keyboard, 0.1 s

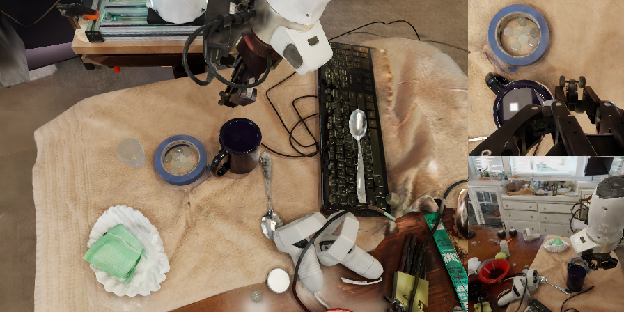R -1 493 377, -35 94 -1, 7 3 100, 25. Camera 641, 1 89 45, 100 -1 0

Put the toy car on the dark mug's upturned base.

> d3 f1 s9 x25
